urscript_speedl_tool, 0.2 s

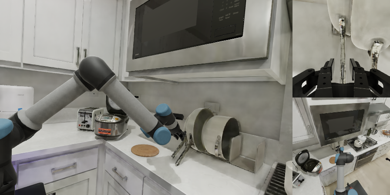R 235 280 904, 49 67 55, 77 -4 -64, 28. Camera 386, 0 4 100, 100 -7 0

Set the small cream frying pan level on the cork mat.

speedl(in_tool([-0.012, 0.010, 0.110, 0.00, 0.00, 0.00]), a=5)
rq_move(172)
